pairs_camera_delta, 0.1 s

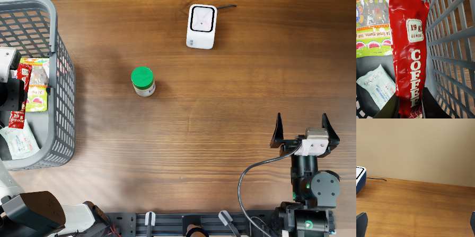R 301 2 736, 7 -95 29, 98 1 -18, 101. L -366 -51 693, 3 -3 100, 100 9 -2, 18. Camera 904, -1 -30 -95

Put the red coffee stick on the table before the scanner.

R: position x=+0 y=+0 z=+0 | L: position x=+36 y=-23 z=-72 rotation rx=+8.5 ry=-5.4 rz=+3.0 grip=-4
